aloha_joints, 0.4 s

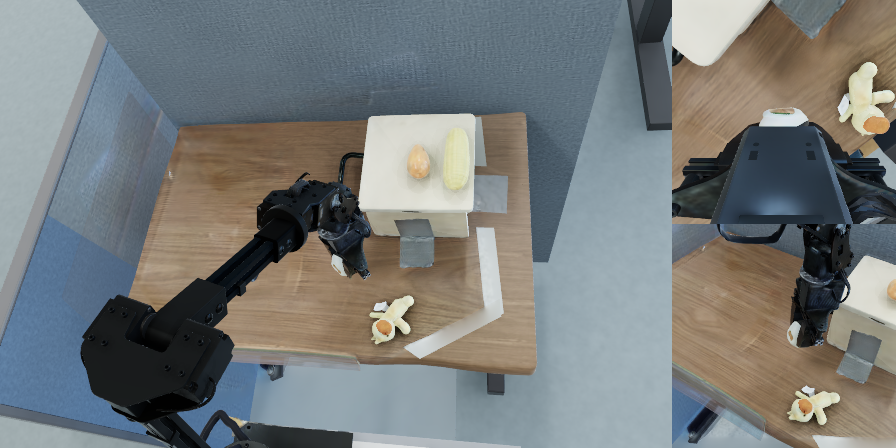R joints -12 12 22 3 56 28, 290 -70 82, -2 2 -100, -70 -72 0, 31. Camera 12 -251 767, 42 26 -87, 15 -97 -21
[-0.217, 0.202, 0.381, 0.055, 0.985, 0.491, 0.55]

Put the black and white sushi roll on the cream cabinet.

[-0.217, 0.205, 0.365, 0.052, 1.002, 0.494, 0.36]
